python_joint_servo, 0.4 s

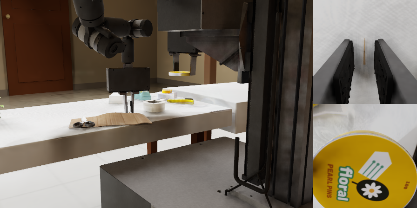R joints 154 -96 35 87 57 -122 -20, 355 -171 150, 1 0 -100, -100 -10 -1, 85. L joints -131 -114 156 -52 -29 91 -50, 407 55 12, 0 0 -100, -27 -96 0, 15. Camera -644 644 265, 81 -55 -19, -56 -83 0
right.servo_j([2.694, -1.684, 0.613, 1.515, 0.991, -2.130, -0.351])
right.gripper.move(0.085)
left.servo_j([-2.289, -1.997, 2.729, -0.910, -0.498, 1.581, -0.869])
left.gripper.move(0.015)

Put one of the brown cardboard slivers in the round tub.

right.servo_j([2.694, -1.689, 0.608, 1.506, 0.989, -2.125, -0.351])
right.gripper.move(0.074)
left.servo_j([-2.288, -1.995, 2.729, -0.912, -0.495, 1.582, -0.869])
left.gripper.move(0.002)
